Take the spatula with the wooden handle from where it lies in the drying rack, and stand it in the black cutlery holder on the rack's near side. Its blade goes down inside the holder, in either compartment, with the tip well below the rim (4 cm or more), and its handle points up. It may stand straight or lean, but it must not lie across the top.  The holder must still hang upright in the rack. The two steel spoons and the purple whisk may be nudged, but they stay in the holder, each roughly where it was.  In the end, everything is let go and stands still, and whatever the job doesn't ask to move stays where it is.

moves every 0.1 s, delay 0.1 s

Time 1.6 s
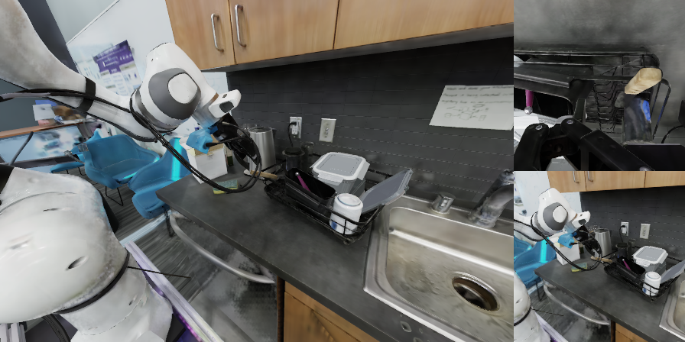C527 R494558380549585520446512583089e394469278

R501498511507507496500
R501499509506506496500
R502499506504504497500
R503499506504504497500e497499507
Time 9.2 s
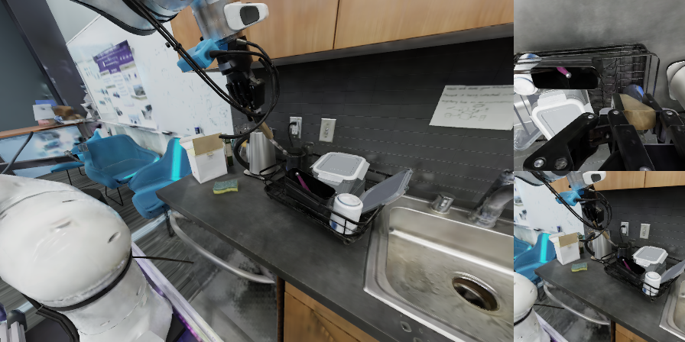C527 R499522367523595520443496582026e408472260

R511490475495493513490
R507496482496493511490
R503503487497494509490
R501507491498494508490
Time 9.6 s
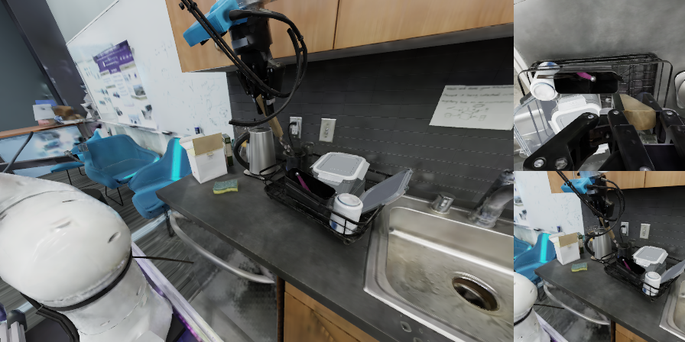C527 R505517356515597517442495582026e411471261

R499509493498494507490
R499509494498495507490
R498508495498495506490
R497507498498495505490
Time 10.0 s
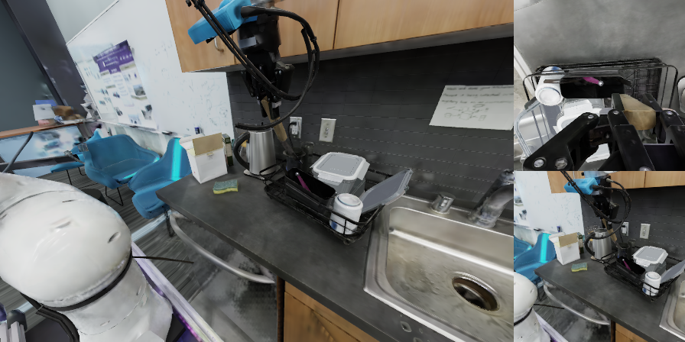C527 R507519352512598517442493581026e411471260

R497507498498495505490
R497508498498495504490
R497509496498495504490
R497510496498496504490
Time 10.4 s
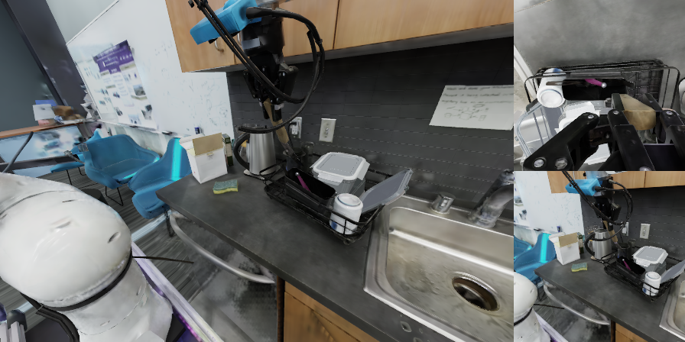C527 R508519351511598517442493581026e412471260

R496510497498496504490
R495509499497496504490
R494508501497495503490
R494508501497495503490
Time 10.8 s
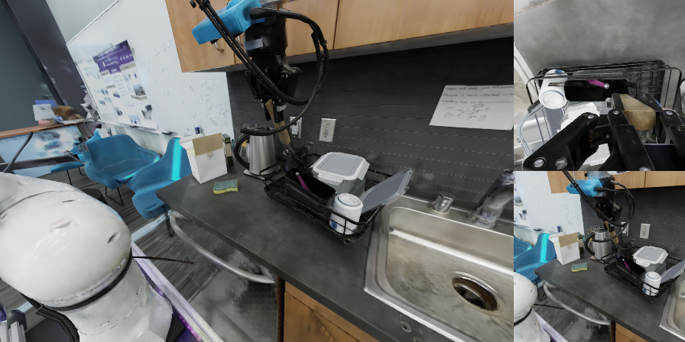C527 R509520350511598517442492581026e412471260

R494508501497495503490
R493508502498496503490
R494507502498497503490
R495504503499498502490
R496502503
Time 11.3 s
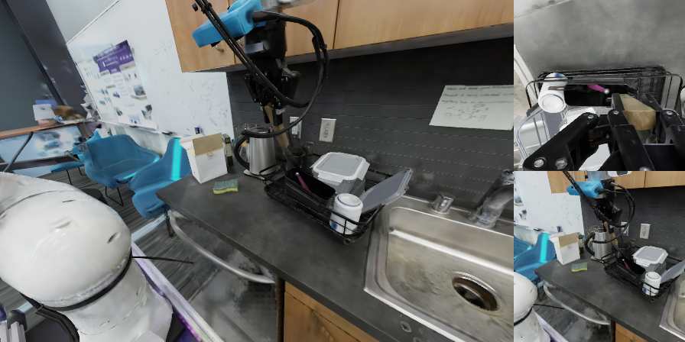C527 R508522349509598515440493580026e412471261

R497500504
R497498504
R497498503
R498498502
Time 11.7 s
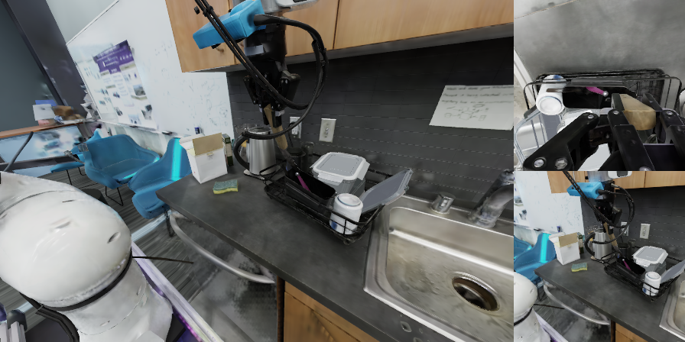C527 R508522350508599515439493579026e412470261

R499498501
R499498501
hold
hold
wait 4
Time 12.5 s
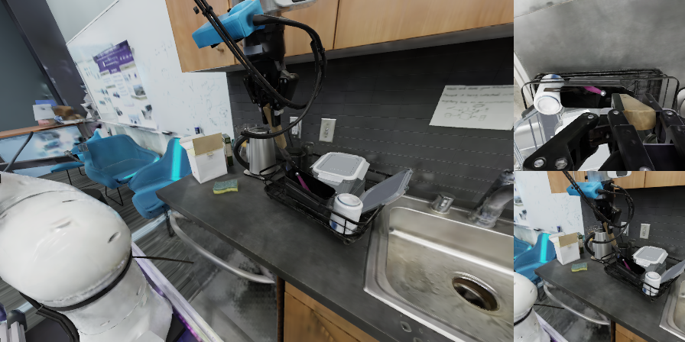C527 R507522350508598515439492579026e412470261

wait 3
R500506502
R501512504501501500490
R503523507
R506534510
R510541513
R513544513
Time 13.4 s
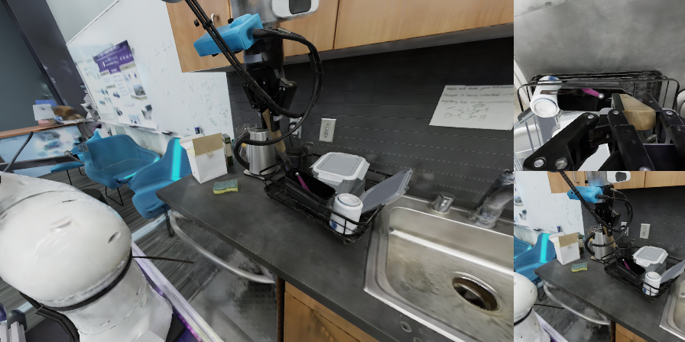C527 R507526352507598516439492579026e413470261

R511534510
R512531509
R512527508502501499490
R511525506
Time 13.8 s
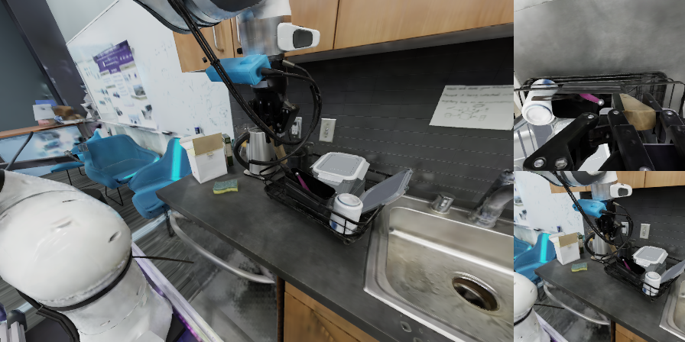C527 R509535354507599516439492579026e415469263

R510524505
R509522505
R508520505
R508518504
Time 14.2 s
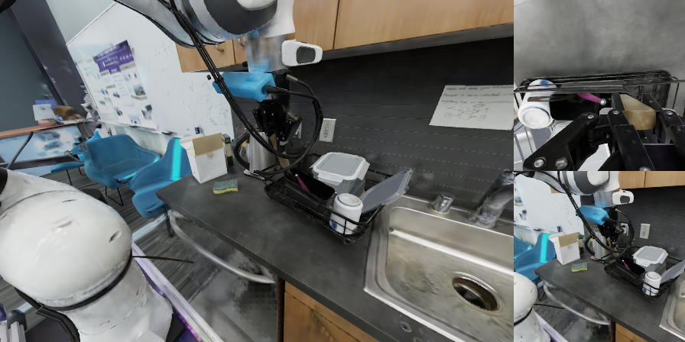C527 R511540356507598517440491579026e416468265

R507516503
R507516503
R507516502
R507517502
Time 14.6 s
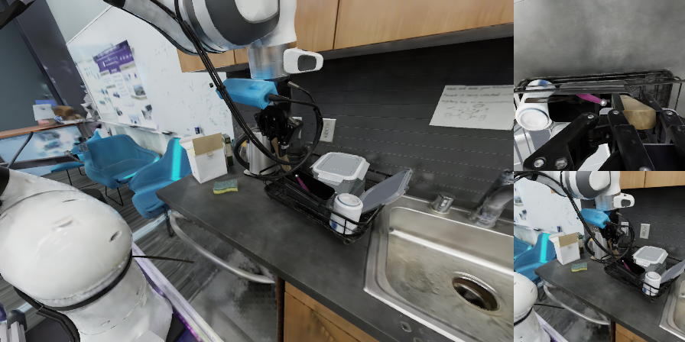C527 R511542356507598517440491580026e417468266

R506515502
R505512501
R504510501
R504509501
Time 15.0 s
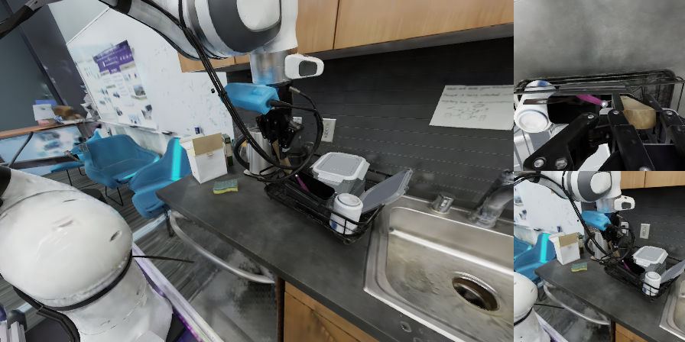C527 R512544357507598517440490580026e418467266

R504509501
R504509501
R503508500
R503505499
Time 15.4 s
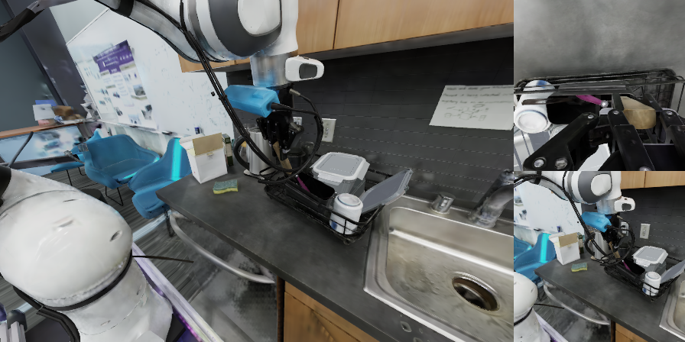C527 R513546357507598518441490580026e418467267

R502503498
R502500498
hold
hold
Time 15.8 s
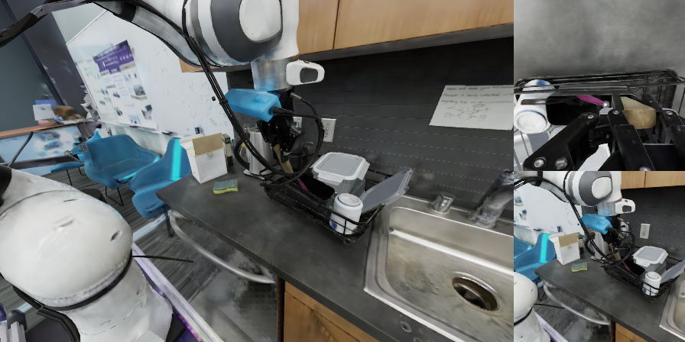C527 R513547357508598517440491579026e418467267

hold
hold
R500499500500500500540
R500499500500500500540
R500498500500500500540
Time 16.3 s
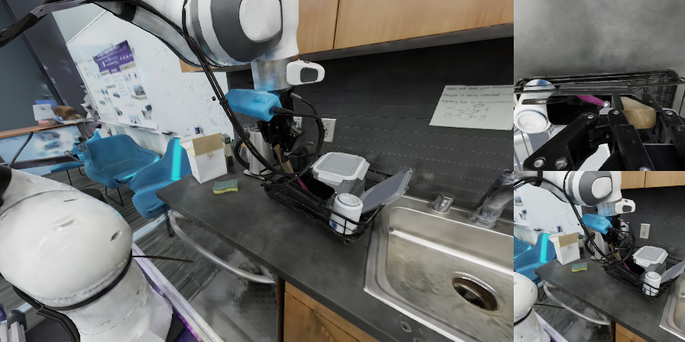C527 R513547357508598517439491579031e418467267

R500498500500500500540
R499492499500500500540
R499486498500500500536
R497473495500500500527
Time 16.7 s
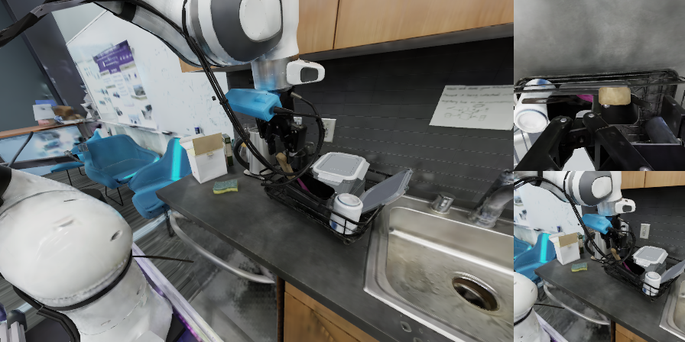C527 R513546357508598518440491579066e418467266

R493463493499500500519
R491455492499500501510
R490451491
R490459492
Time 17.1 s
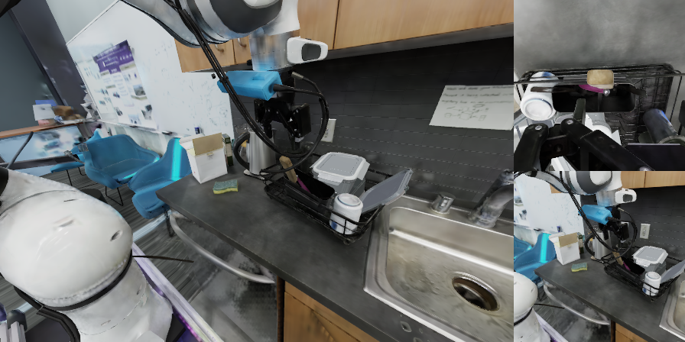C527 R513537356509598518439491579089e417468265

R491467494
R492481497
R492490500
R493496501
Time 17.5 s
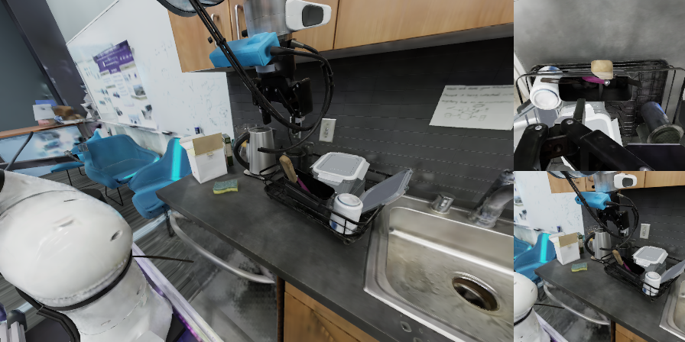C527 R513528354510598518439491579089e415469263

R492498501
R493498501
R493497502
R494497502
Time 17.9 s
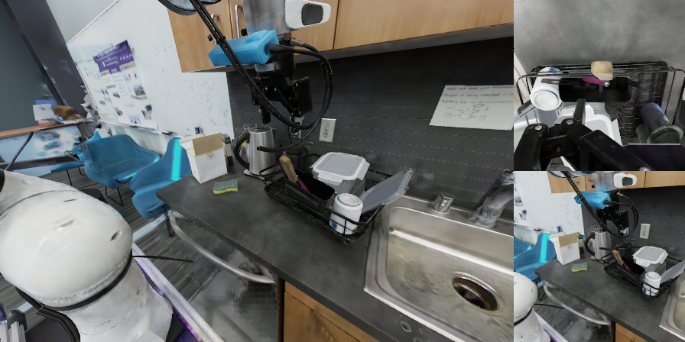C527 R512528353509598517439492579089e415469263

R496498502
hold
hold
hold
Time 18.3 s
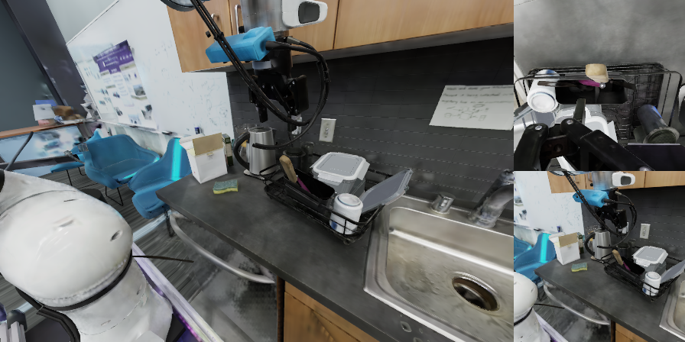C527 R511527354508598517439491579089e415469263

hold
hold
hold
hold
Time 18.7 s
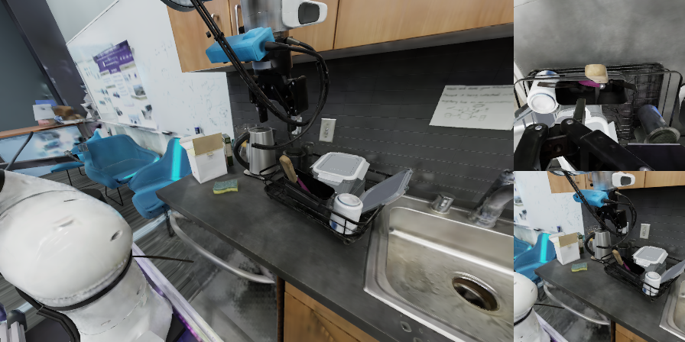C527 R511527354507598517440491579089e415469263

hold
hold
hold
hold
